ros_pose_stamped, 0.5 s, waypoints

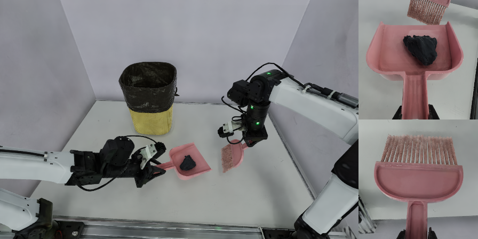R 260 -258 214, 7 -15 -99, 100 -5 7, 21. L 176 55 150, 36 -76 -54, -90 -43 1, 26. Camera -161 -12 682, 75 1 -66, 3 -100 2
right_pose: {position: {x: 0.2598, y: -0.2576, z: 0.2143}, orientation: {x: 0.724, y: 0.685, z: -0.026, w: 0.076}}
right_gripper: {position: 0.0207}
left_pose: {position: {x: 0.1764, y: 0.0554, z: 0.1497}, orientation: {x: 0.743, y: -0.464, z: 0.405, w: 0.261}}
left_gripper: {position: 0.0255}

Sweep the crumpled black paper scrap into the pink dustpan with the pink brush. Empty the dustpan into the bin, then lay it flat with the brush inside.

right_pose: {position: {x: 0.2767, y: -0.2758, z: 0.2204}, orientation: {x: 0.931, y: 0.327, z: 0.047, w: 0.154}}
right_gripper: {position: 0.0000}
left_pose: {position: {x: 0.2169, y: 0.1499, z: 0.2906}, orientation: {x: 0.781, y: -0.359, z: 0.466, w: 0.209}}
left_gripper: {position: 0.0000}
